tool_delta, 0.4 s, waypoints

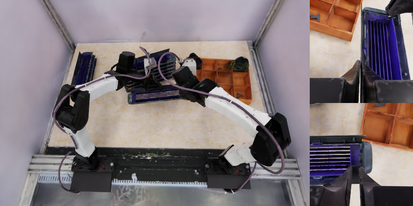R 93 773 479, -3 71 70, 100 -2 6, 11. L -19 796 524, 95 30 0, 8 -26 -96, 4. Camera 956, -5 88 48, 100 6 0

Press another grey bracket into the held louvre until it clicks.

R499500502500500500494 L500500500500500500496
